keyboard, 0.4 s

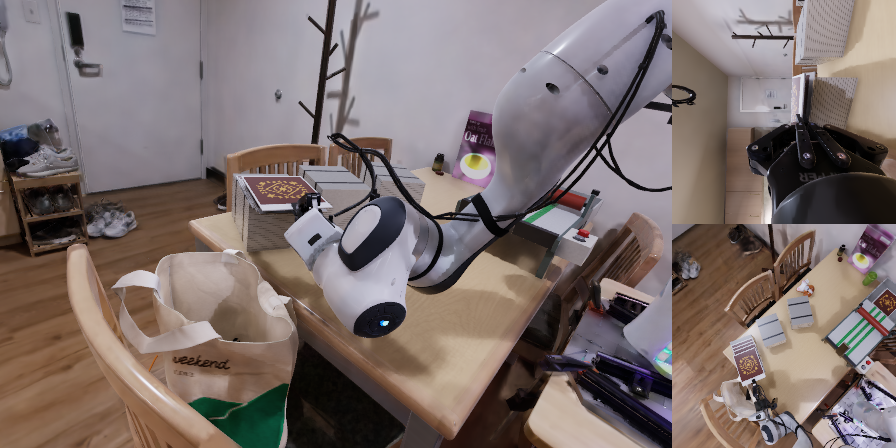R -34 287 660, -39 0 92, 1 100 0, 4. Camera 439, 7 42 90, 99 -15 0

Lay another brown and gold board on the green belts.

> x4
